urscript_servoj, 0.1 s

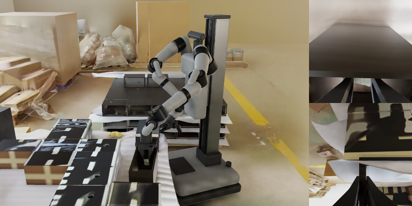R joints -68 -18 -132 -102 -31 77 -64, 258 50 39, 56 -23 -80, 38 93 0, 9. L joints -55 51 -59 -52 -24 -31 -60, 469 433 97, 1 3 -100, -92 39 0, 23. Camera 852 1648 851, -31 -89 -34, -94 33 0
servoj([-1.1840, -0.3167, -2.3065, -1.7843, -0.5377, 1.3517, -1.1103]) # right
rq_move(228) # right
servoj([-0.9550, 0.8851, -1.0254, -0.9020, -0.4187, -0.5418, -1.0389]) # left
rq_move(189) # left

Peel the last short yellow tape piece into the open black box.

rq_move(255) # right
servoj([-0.9157, 0.8851, -0.9861, -0.9133, -0.4472, -0.5385, -1.0323]) # left
rq_move(200) # left
